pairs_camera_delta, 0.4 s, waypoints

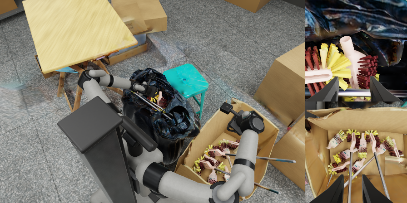R 361 122 1028, -23 37 90, 65 -63 42, 20. L 16 -57 1437, 51 13 85, 80 30 -52, 34. Camera 1695, 0 -60 -80

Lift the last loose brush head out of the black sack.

R: position x=+0 y=+3 z=+2 rotation rx=-0.3 ry=-0.2 rz=+0.2 grip=-1 | L: position x=+31 y=-21 z=+61 rotation rx=-9.0 ry=-3.1 rz=+11.7 grip=+1
